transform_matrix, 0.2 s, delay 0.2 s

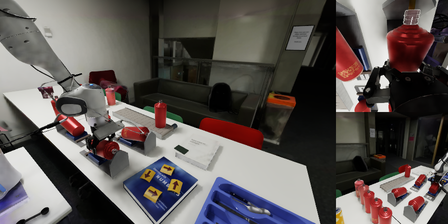R 368 -162 81, 1 6 -100, -100 -6 -1, 83. Camera 107 -782 570, 72 56 -41, 62 -79 2
matrix: 0.058 -0.998 0.006 0.368 -0.997 -0.057 0.055 -0.162 -0.055 -0.009 -0.998 0.081; gripper: 0.083

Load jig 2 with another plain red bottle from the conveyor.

matrix: 0.061 -0.998 0.000 0.369 -0.996 -0.061 0.059 -0.171 -0.059 -0.004 -0.998 0.081; gripper: 0.043
